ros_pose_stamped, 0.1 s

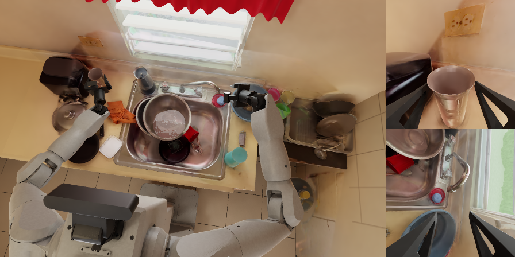R 674 -326 381, 46 50 -74, 81 11 58, 63. L 735 443 245, 93 36 2, 36 -93 -4, 88. Camera 198 -197 1304, 28 4 -96, 14 -99 0
right_pose: {position: {x: 0.6745, y: -0.3256, z: 0.3810}, orientation: {x: 0.562, y: 0.743, z: 0.362, w: 0.035}}
right_gripper: {position: 0.0625}
left_pose: {position: {x: 0.7346, y: 0.4425, z: 0.2449}, orientation: {x: -0.690, y: -0.113, z: -0.700, w: 0.145}}
left_gripper: {position: 0.0884}

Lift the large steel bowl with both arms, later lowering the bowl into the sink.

right_pose: {position: {x: 0.6745, y: -0.3255, z: 0.3811}, orientation: {x: 0.562, y: 0.743, z: 0.362, w: 0.035}}
right_gripper: {position: 0.0618}
left_pose: {position: {x: 0.7124, y: 0.4382, z: 0.2476}, orientation: {x: -0.693, y: -0.088, z: -0.699, w: 0.150}}
left_gripper: {position: 0.0900}
